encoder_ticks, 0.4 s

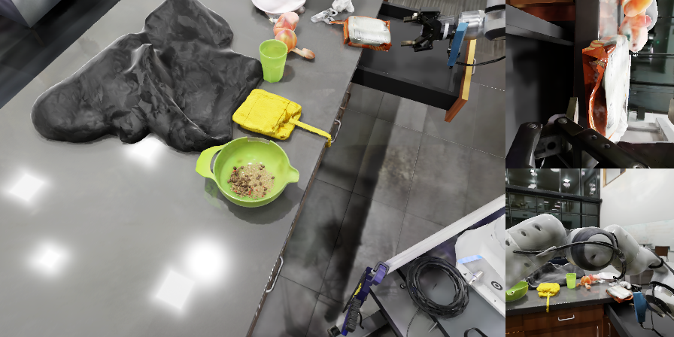R joints -41 56 0 -78 79 100 -42, 690 -274 48, 62 74 -26, 19 19 96, 84. Camera 55 621 763, 46 -23 -86, -46 -89 -1
1582,2686,2052,1162,2944,3181,1571,84

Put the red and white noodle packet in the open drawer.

1561,2849,2113,1322,2991,3129,1547,84
